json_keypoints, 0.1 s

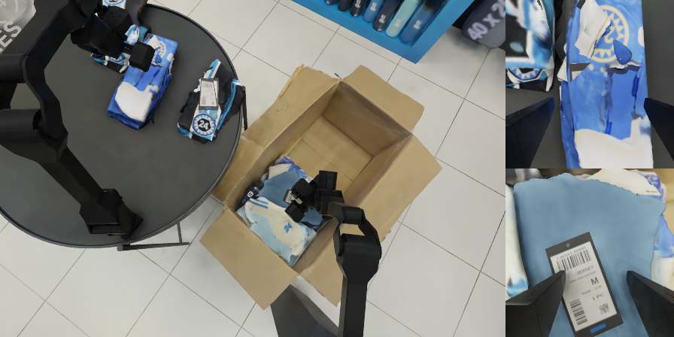R 378 -51 -271, 6 43 -90, 98 -18 -2, 58. L 365 542 111, 25 8 -96, 21 -98 -3, 86. Camera 147 0 753, 21 14 -97, 55 -84 0
{"right": {"points": [371.1, -102.9, -162.8, 340.1, -44.2, -270.1, 416.6, -58.4, -271.7]}, "left": {"points": [334.7, 531.8, 227.2, 376.0, 489.8, 109.9, 354.0, 593.5, 113.0]}}

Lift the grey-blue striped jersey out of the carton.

{"right": {"points": [370.5, -103.1, -165.4, 345.8, -47.0, -273.3, 408.4, -58.2, -274.7]}, "left": {"points": [334.8, 531.9, 227.2, 376.0, 490.0, 109.9, 354.0, 593.3, 112.9]}}
